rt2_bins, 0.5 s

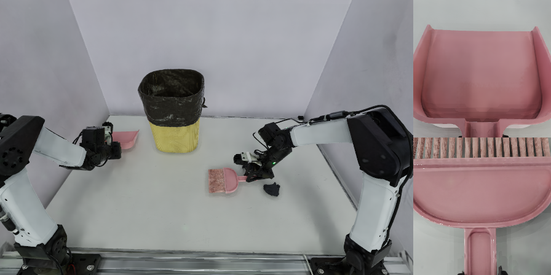R 307 -161 45, -4 52 -85, 100 2 -3, 21. L 433 392 66, 83 6 -56, 8 -100 0, 26. Camera -172 11 655, 76 -1 -65, 1 -100 2

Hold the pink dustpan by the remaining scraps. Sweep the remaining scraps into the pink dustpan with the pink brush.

0 136 96 168 105 121 131 255 99 123 143 127 127 110 255
